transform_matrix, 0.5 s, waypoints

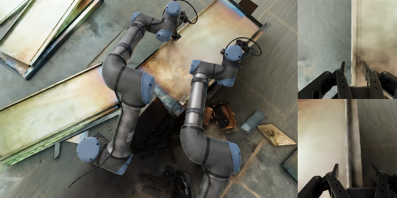R 907 60 302, 43 -1 -91, -4 -100 -1, 70. L 800 431 252, 9 0 -100, -4 -100 0, 40. Camera 165 15 1511, 19 18 -97, 70 -72 0
right matrix: 0.904 -0.043 0.425 0.907 -0.042 -0.999 -0.013 0.060 0.425 -0.007 -0.905 0.302; gripper: 0.070
left matrix: 0.995 -0.040 0.094 0.800 -0.040 -0.999 -0.002 0.431 0.094 -0.002 -0.996 0.252; gripper: 0.040

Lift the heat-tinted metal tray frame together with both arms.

right matrix: 0.905 -0.044 0.423 0.907 -0.043 -0.999 -0.012 0.058 0.423 -0.007 -0.906 0.292
left matrix: 0.995 -0.039 0.093 0.800 -0.039 -0.999 -0.002 0.431 0.093 -0.001 -0.996 0.243
